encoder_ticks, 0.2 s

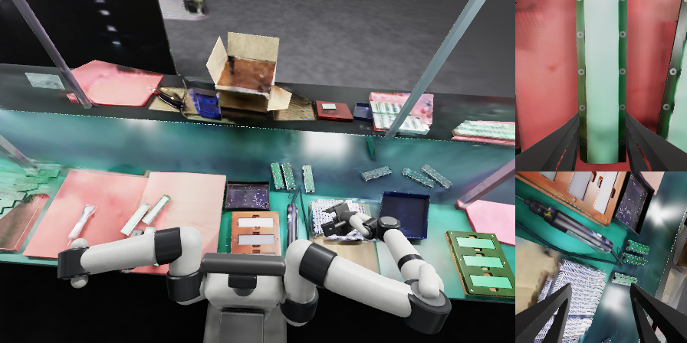R joints -59 114 -75 -122 -12 -39 -23, 285 -298 280, 36 48 -80, 75 36 56, 61. L joints -38 96 -93 -99 73 -5 -3, 176 464 40, 37 -1 -93, -6 -100 -1, 43. Camera -154 -23 1235, 56 0 -83, 4 -100 3
1374,3342,1194,664,1915,1606,1788,61,1620,3145,985,926,2883,1987,2012,43

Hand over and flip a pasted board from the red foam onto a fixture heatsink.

1375,3337,1194,664,1914,1606,1792,62,1609,3157,986,916,2881,1998,2007,34
